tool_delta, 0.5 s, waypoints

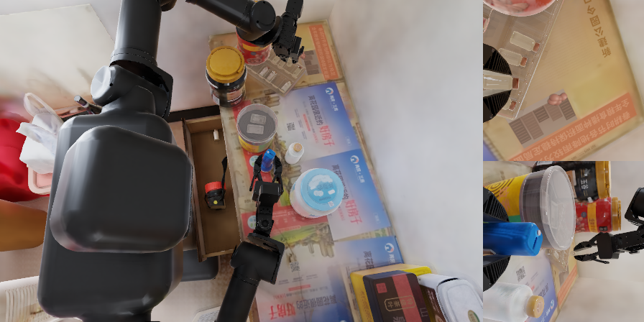R 87 855 262, 10 24 97, 99 2 -10, 37. L 182 871 658, 24 93 29, 94 -15 -31, 17. Camera 943, 0 96 29, 100 0 0

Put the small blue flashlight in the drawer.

R511442449506466504479 L413498399484502473485
